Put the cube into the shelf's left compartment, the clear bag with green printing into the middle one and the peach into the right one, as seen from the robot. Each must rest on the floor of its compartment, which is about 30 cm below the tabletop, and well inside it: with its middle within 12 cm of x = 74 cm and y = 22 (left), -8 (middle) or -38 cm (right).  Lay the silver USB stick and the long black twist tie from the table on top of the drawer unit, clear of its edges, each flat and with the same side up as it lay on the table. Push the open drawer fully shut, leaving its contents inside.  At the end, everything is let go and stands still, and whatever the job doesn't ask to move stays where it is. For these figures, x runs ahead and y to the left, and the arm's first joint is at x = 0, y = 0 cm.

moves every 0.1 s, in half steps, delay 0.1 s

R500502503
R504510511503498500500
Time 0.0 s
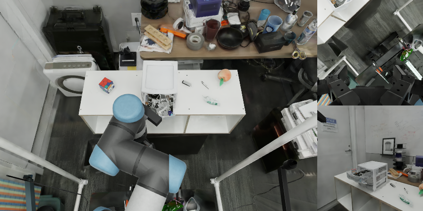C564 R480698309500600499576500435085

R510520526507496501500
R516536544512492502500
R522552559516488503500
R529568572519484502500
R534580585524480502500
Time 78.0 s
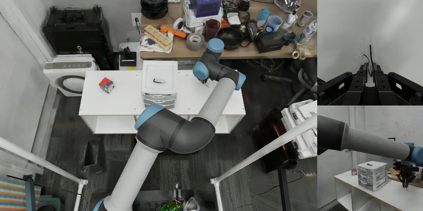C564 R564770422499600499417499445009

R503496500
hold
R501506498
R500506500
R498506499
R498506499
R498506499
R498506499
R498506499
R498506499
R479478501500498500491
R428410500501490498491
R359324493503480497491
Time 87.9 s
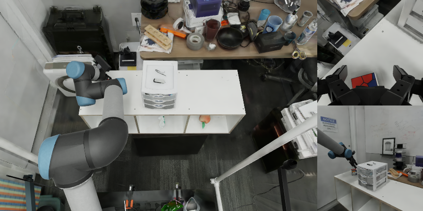C564 R432756421533583545571510430085

R434532449504460470500
R459520464502476481500
R478514477502486488500
R490508487501492493500
R496506492
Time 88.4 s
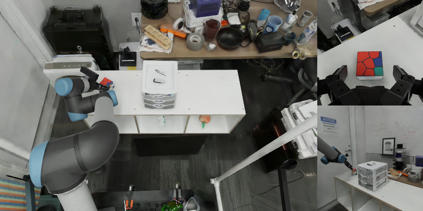C564 R422760414534577554584501445085

R499504494
R501504496
R503504497
R503504497
hold
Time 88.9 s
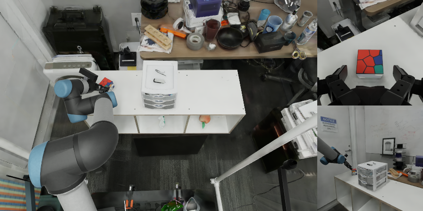C564 R422761413535576554585500447085

hold
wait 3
R502508507
R506520512
R507528516
R511534522
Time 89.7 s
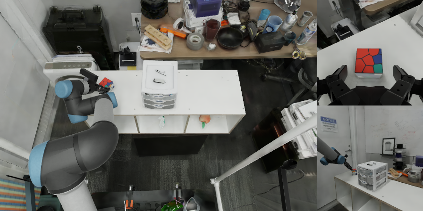C564 R422762413535577554585499447085

R509528520
R509530520
R508530522
R510530523
R510530523
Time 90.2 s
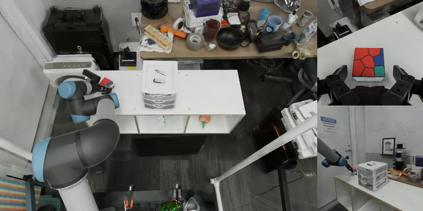C564 R424768416535577554585499447085

R510528523
R506520518
R506516515502502501490
R503514513502502501490
R502508510502502501475
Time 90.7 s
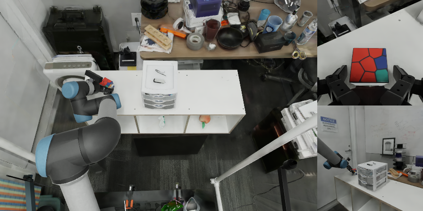C564 R425772418535577554584499447085

R502506510502500501475
R502502510502500501460
R501498508502500501460
R502496507502500501460
R501494506500500500460
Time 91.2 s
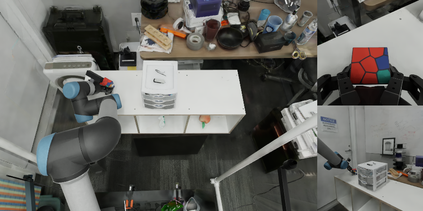C564 R425773419535577554584500446058

R501484506500500500460
R501472506500500500460
R500460503500500500460
R500450503
R500444503
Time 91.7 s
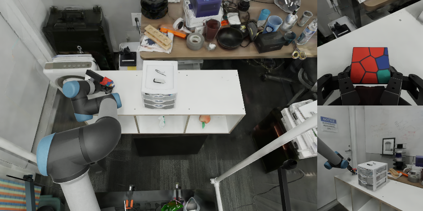C564 R425772419535577554584499446055

R500452503
R500462503
R497472503
R497478503
R499484502
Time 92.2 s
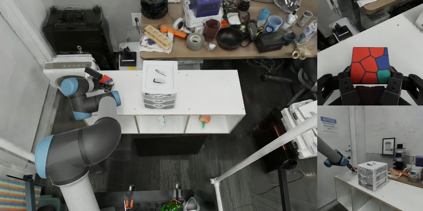C564 R425767419535577553584499446055

R499490502
R499494502
hold
hold
R500504500
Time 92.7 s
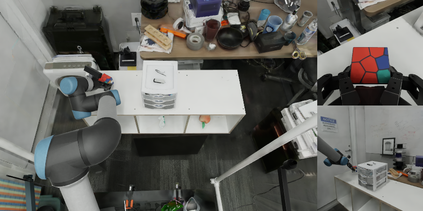C564 R425765419535577554584500446055

R500506500
R500506500
R500506500
R500506500
R501506498
R501506498
R500504497
R500504497
R500504497
hold
R494504488
R476504460501494498490
R450504416504488495490
R425502361508482494490
R408496309512476492490
